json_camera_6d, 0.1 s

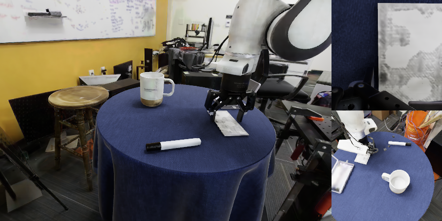R 196 35 538, -5 89 46, 99 0 10, 88. Camera 269, 5 -89 -45
{"arm": {"position": [0.196, 0.035, 0.538], "rotation": [-0.092, -0.458, 0.884, 0.995, -0.001, 0.103], "gripper": 0.088}}

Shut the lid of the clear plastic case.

{"arm": {"position": [0.198, 0.034, 0.538], "rotation": [-0.092, -0.458, 0.884, 0.995, -0.001, 0.103], "gripper": 0.088}}
